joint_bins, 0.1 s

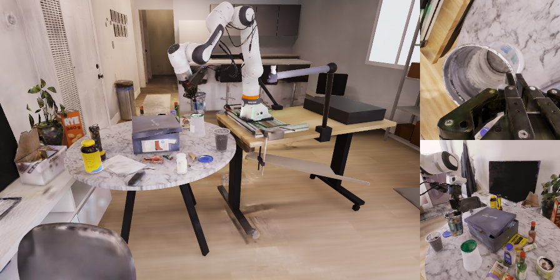R joints -12 7 31 -123 -14 101 76, 417 89 284, -38 -32 -87, 67 55 -50, 8. Camera 779 1530 635, -28 -88 -39, -95 30 0

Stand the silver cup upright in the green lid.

126 125 126 123 128 133 123 22
